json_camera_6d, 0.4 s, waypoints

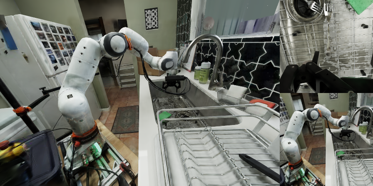R 278 -4 905, 12 89 43, -98 4 19, 88. Camera 627, -12 -89 -44
{"arm": {"position": [0.278, -0.004, 0.905], "rotation": [-0.148, 0.447, -0.882, -0.981, 0.044, 0.187], "gripper": 0.088}}

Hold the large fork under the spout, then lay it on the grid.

{"arm": {"position": [0.278, -0.002, 0.905], "rotation": [-0.142, 0.445, -0.884, -0.982, 0.047, 0.181], "gripper": 0.088}}
